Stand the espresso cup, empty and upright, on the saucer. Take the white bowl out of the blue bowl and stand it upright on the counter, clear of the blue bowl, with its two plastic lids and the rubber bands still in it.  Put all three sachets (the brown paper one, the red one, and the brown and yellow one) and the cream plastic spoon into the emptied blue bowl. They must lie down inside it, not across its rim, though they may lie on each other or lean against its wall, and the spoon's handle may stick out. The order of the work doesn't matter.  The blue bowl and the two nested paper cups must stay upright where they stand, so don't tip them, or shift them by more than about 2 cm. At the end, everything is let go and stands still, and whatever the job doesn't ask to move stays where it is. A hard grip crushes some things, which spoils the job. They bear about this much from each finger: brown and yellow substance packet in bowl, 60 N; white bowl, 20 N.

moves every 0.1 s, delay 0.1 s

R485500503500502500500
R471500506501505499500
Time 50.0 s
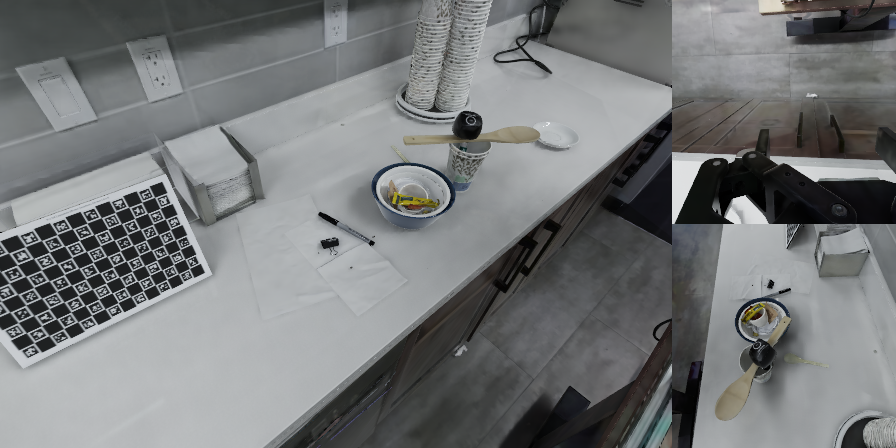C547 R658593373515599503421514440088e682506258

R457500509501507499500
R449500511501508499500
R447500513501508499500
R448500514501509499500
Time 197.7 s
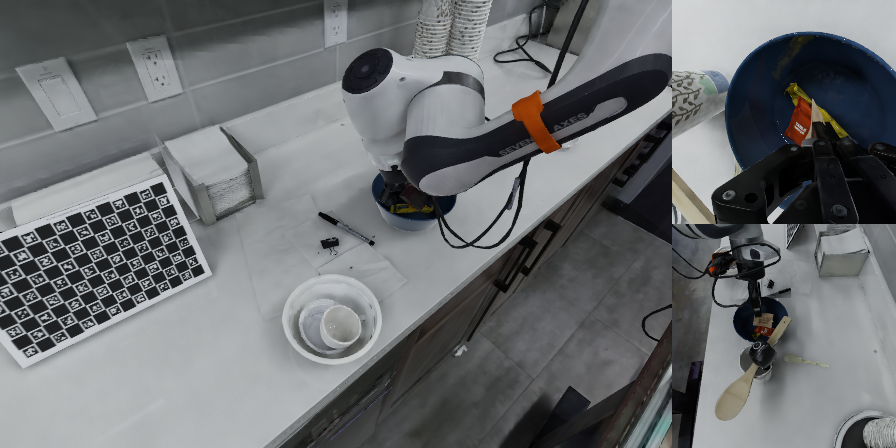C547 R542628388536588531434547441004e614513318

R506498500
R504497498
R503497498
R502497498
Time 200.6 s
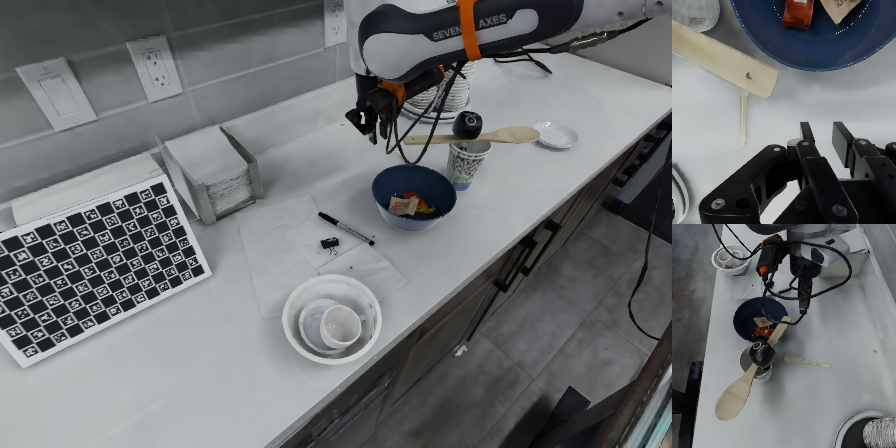C547 R527614420514598514414519453024e609527335

R512520529492505506500
R513521531492505507500
R511520530493504507500
R512521532493504508500
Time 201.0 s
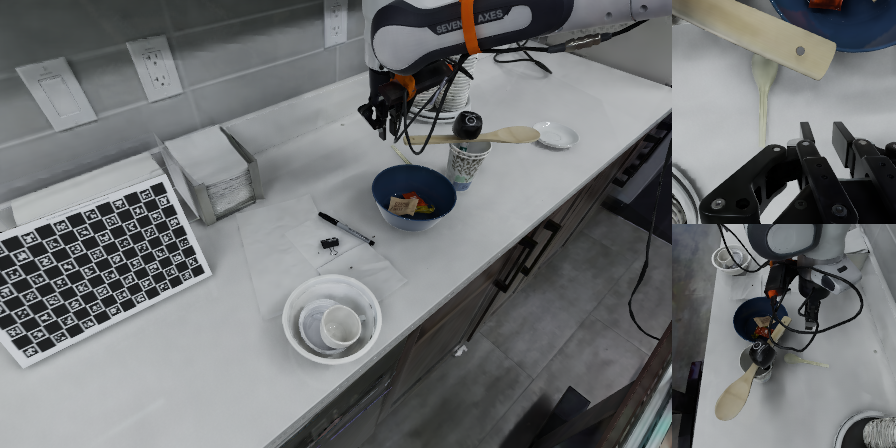C547 R534617429512599510411515456024e611530340

R510521531493504508500
R509520529493504508500
R503517521494503507500
R500515518494503506500
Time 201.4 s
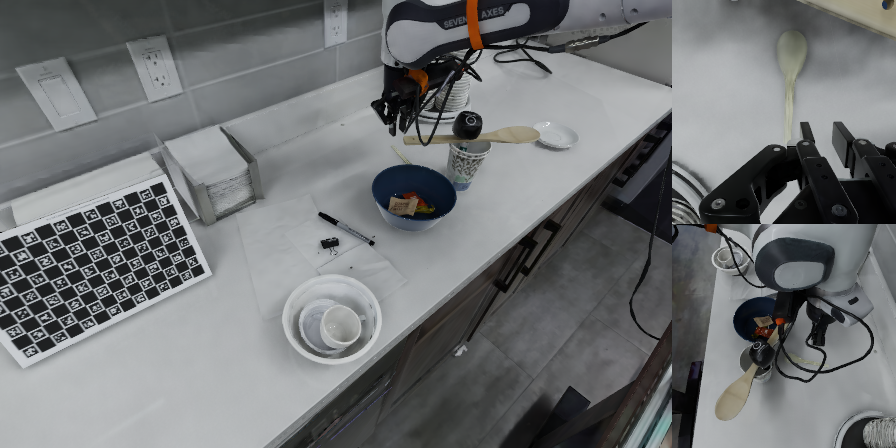C547 R541621439508599506409510459024e613532345

R498514515494503506500
R497513513495503506500
R498513512495502506500
R498512511495502505500
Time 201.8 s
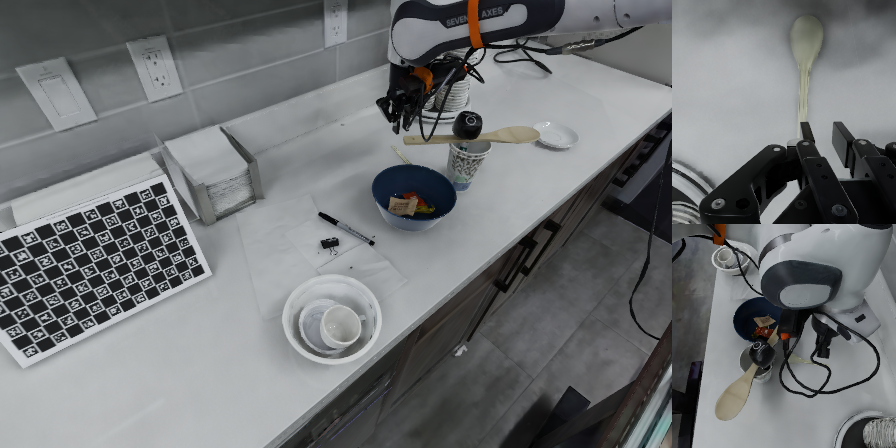C547 R544623444506600505408507460024e614535348

R497511509495502505500
R496511508495502505500
R496511507495502505500
R496511507495502505500
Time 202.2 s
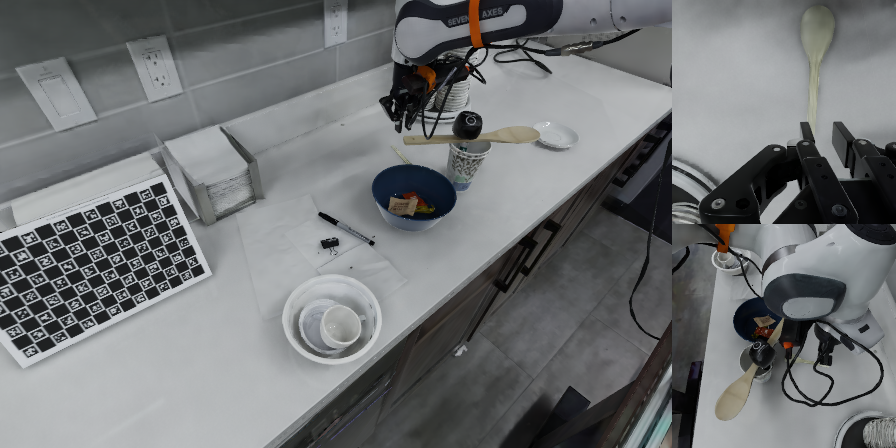C547 R546625447505600504408506461024e615537350

R495510506495502505500
R494509503495501504500
R493508501495501504500
R493507499495501504500
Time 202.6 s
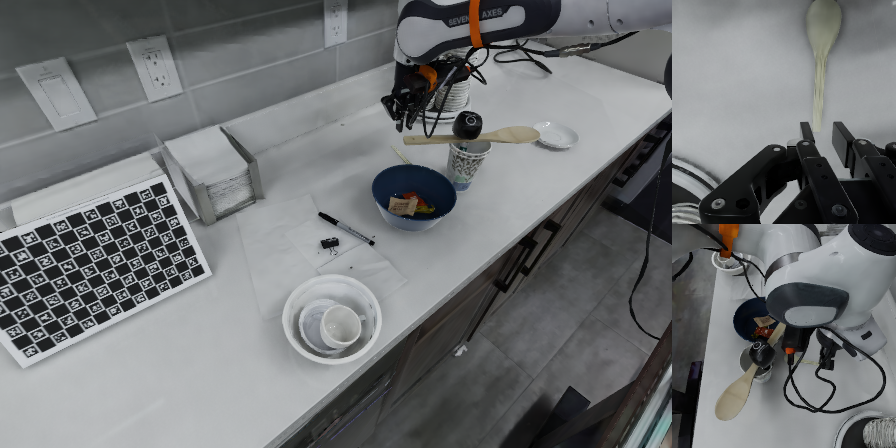C547 R546625449504600504408505462024e616538351

R493507498495501504500
R494507498495501504500
R496506499496501503500
R498504500497501501500
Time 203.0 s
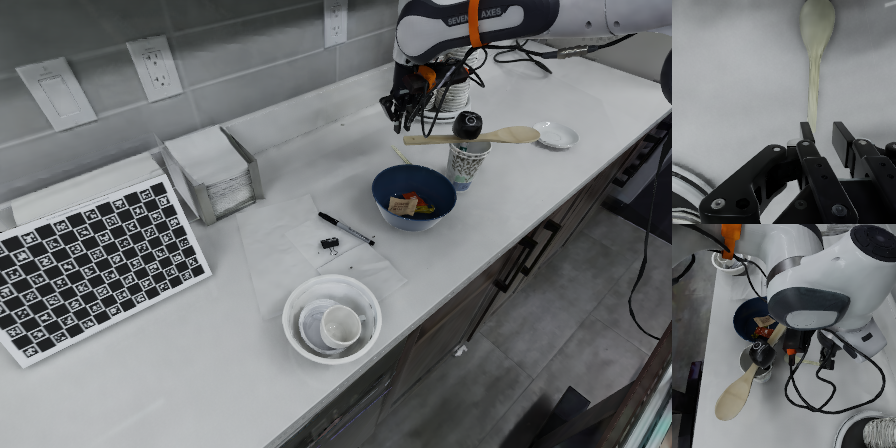C547 R545627448501600502407502462024e616539352

R498501500
R498499500
R498498500
hold
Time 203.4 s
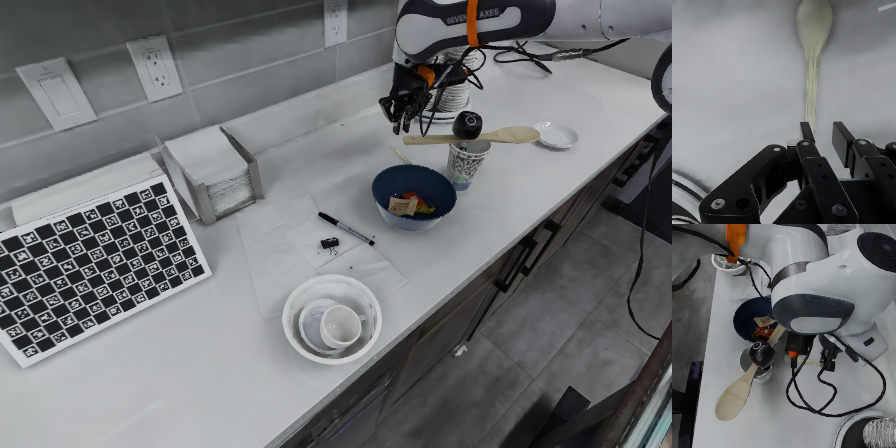C547 R545627449500600499407500463024e616541353

hold
hold
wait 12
R502514500
R502524500
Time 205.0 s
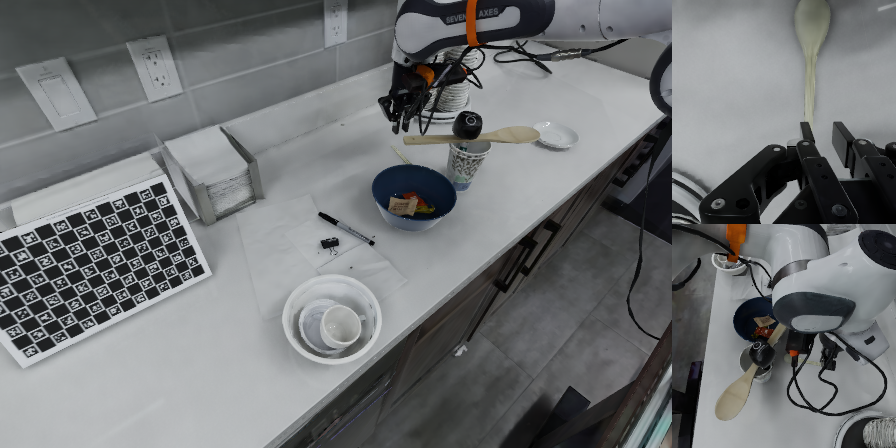C547 R544627448500600499407500462024e615542353

R501527501
R499528503
R498525504
R498521505502501502500
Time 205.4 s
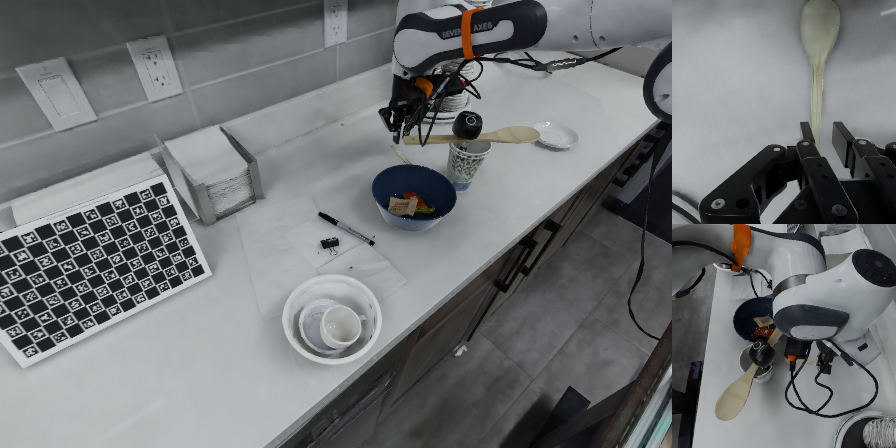C547 R545635447502600498407501463024e615544354

R497517505
R497513504
R497510504
R497510504
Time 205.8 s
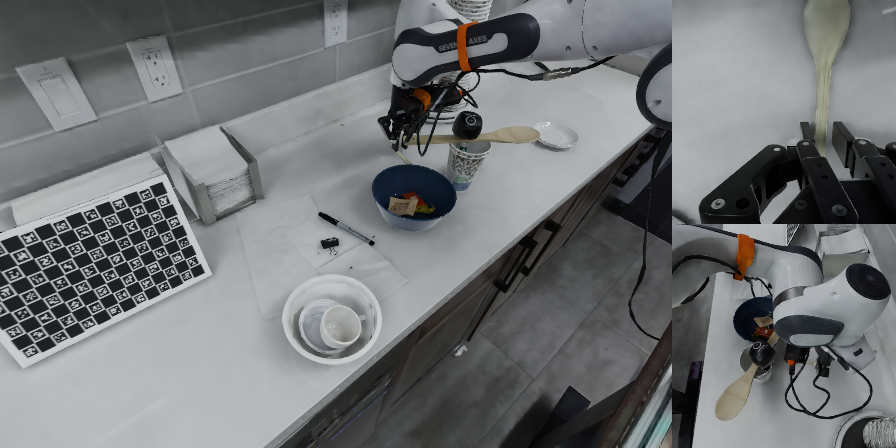C547 R546640448502600498407501463024e615545355

R497509504
R497508504
R497507504
R497506504
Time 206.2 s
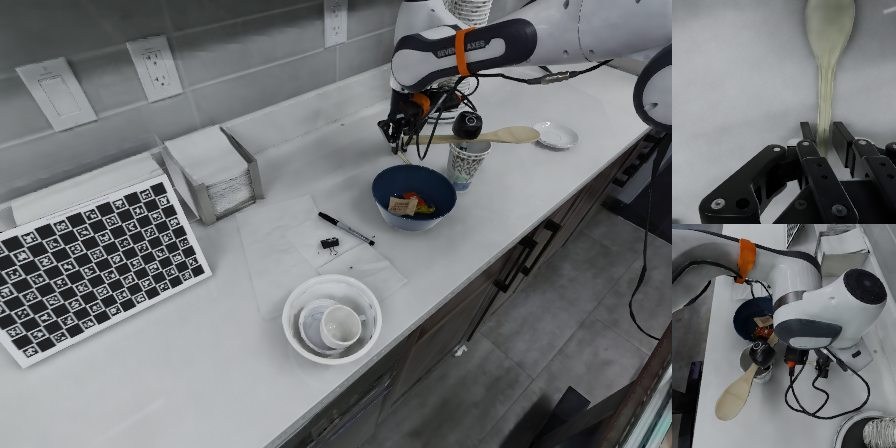C547 R546642448502600499407501463024e614546355

R497505504
R497505504
R497505504
R497505504
R498505503
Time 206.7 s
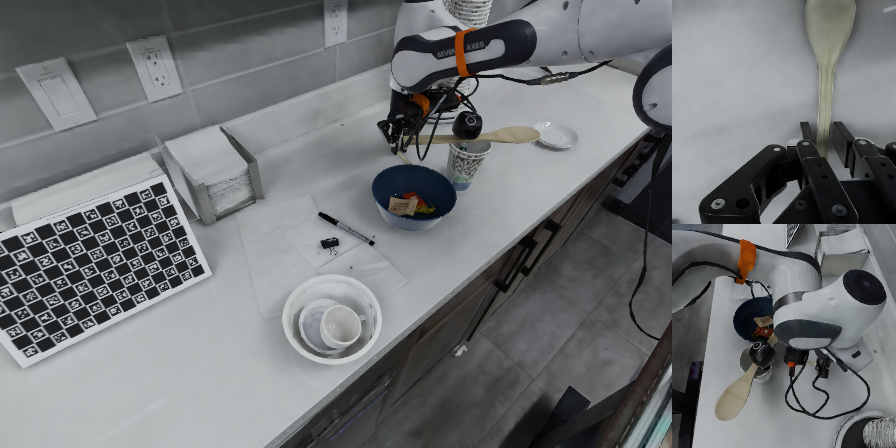C547 R545642448501600499407501463024e614546355

R499505501
R499505501
R499505500
R499505500
R499505500
R500505500
R500505500
R500505500
